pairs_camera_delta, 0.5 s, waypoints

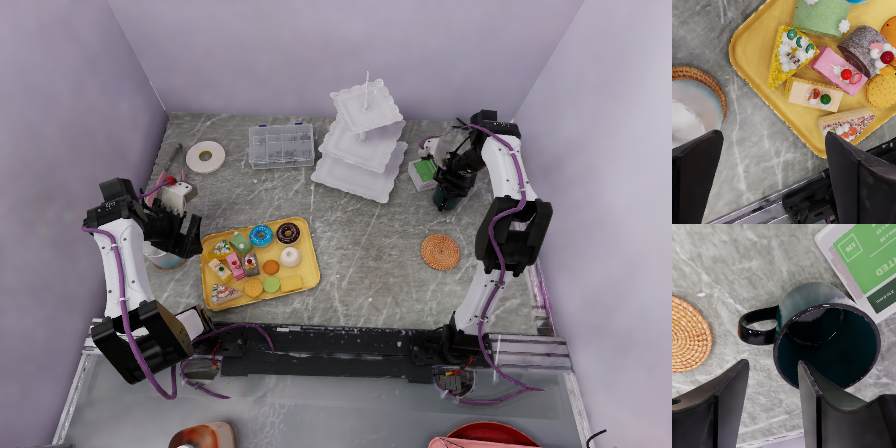R 310 -94 1016, -33 29 90, 36 -84 41, 40. L -359 43 903, 32 3 95, 89 34 -31, 76. Camera 972, 1 -46 -89

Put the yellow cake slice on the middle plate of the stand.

R: position x=+28 y=-58 z=+24 rotation rx=+2.2 ry=-1.0 rz=+16.4 grip=-1 | L: position x=+35 y=+39 z=+16 rotation rx=+15.4 ry=+7.2 rz=+7.5 grip=+1
